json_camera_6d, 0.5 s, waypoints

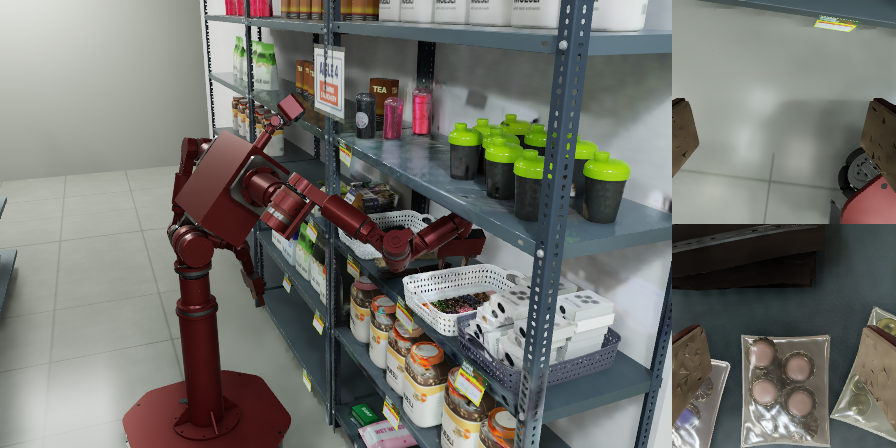R 368 132 1882, -6 72 69, 99 -4 14, 67. L -347 338 2665, 20 88 44, 50 30 -81, 74. Base. Head -30 56. Camera 814, 0 -94 -34
{"right": {"position": [0.368, 0.132, 1.882], "rotation": [-0.129, -0.692, 0.710, 0.990, -0.044, 0.137], "gripper": 0.067}, "left": {"position": [-0.347, 0.338, 2.665], "rotation": [0.844, -0.378, 0.379, 0.499, 0.296, -0.815], "gripper": 0.074}, "base": [0.000, 0.000, 0.000], "head": [-0.524, 0.977]}

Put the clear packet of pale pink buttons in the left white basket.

{"right": {"position": [0.368, 0.159, 1.902], "rotation": [-0.141, -0.455, 0.879, 0.990, -0.048, 0.134], "gripper": 0.065}, "left": {"position": [-0.347, 0.338, 2.665], "rotation": [0.844, -0.379, 0.379, 0.499, 0.296, -0.815], "gripper": 0.074}, "base": [0.000, 0.000, 0.001], "head": [-0.525, 0.980]}
